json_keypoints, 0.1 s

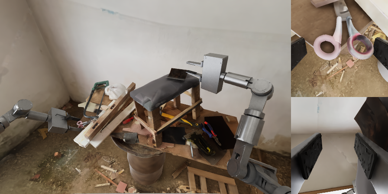R 710 -228 390, 79 59 -17, -12 -13 -98, 42. L 646 441 4, 33 -62 -71, -88 -47 0, 89. Base. Head 0 40. Camera 57 2 732, 77 0 -64, 0 -100 0
{"right": {"points": [615.4, -299.1, 410.8, 713.8, -224.3, 420.6, 706.2, -232.1, 359.3]}, "left": {"points": [605.6, 515.2, 88.6, 597.6, 414.7, 3.6, 693.5, 466.3, 3.4]}, "base": [0.0, 0.0, 0.000], "head": [0.000, 0.698]}

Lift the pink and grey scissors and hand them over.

{"right": {"points": [611.8, -302.6, 410.6, 710.2, -227.9, 421.2, 703.0, -235.6, 359.9]}, "left": {"points": [605.3, 515.2, 88.5, 597.8, 415.0, 3.6, 692.8, 466.3, 3.4]}, "head": [0.000, 0.696]}
